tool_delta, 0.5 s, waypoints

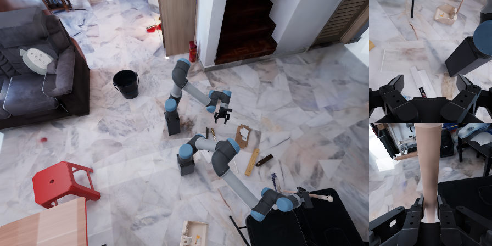R 826 1286 191, 86 45 25, 17 21 -96, 18. L 336 1459 850, -16 72 -68, -96 -27 -6, 85. Camera 1945, 0 86 50, 100 0 0

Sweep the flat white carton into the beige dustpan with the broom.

R513498490500501499482 L505496506498501502500
